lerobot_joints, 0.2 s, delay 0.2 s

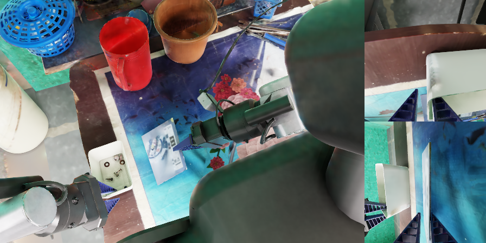R joints -48 -47 79 -112 -27 18 15, 279 85 51, 27 79 -56, -4 -57 -82, 14. L joints -2 94 -37 -118 108 31 -1, 230 277 46, 13 -44 -89, 99 -3 16, 20. Camera 20 185 842, 37 -16 -91, -40 -92 0
{"right_j1.pos": -47.9, "right_j2.pos": -46.7, "right_j3.pos": 79.4, "right_j4.pos": -111.7, "right_j5.pos": -26.9, "right_j6.pos": 18.1, "right_j7.pos": 14.5, "right_grip.pos": 13, "left_j1.pos": -1.7, "left_j2.pos": 94.3, "left_j3.pos": -36.9, "left_j4.pos": -117.8, "left_j5.pos": 107.6, "left_j6.pos": 31.3, "left_j7.pos": -1.0, "left_grip.pos": 19}

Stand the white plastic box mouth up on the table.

{"right_j1.pos": -46.4, "right_j2.pos": -48.2, "right_j3.pos": 81.2, "right_j4.pos": -108.5, "right_j5.pos": -26.4, "right_j6.pos": 13.1, "right_j7.pos": 13.2, "right_grip.pos": 15, "left_j1.pos": 3.5, "left_j2.pos": 102.0, "left_j3.pos": -32.4, "left_j4.pos": -119.8, "left_j5.pos": 119.7, "left_j6.pos": 29.6, "left_j7.pos": 7.6, "left_grip.pos": 25}
